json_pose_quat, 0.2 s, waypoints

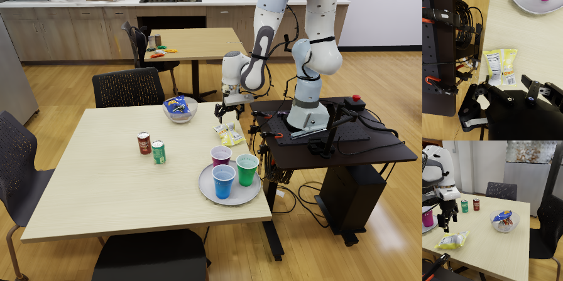R 363 -25 105, 0 0 -100, 97 22 0, 87. Camera 578 1133 859, -9 -80 -60, -99 11 0
{"arm": {"position": [0.363, -0.025, 0.105], "rotation": [0.001, -0.623, -0.782, 0.001], "gripper": 0.087}}

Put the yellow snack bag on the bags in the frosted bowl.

{"arm": {"position": [0.362, -0.026, 0.080], "rotation": [0.002, -0.620, -0.784, 0.001]}}
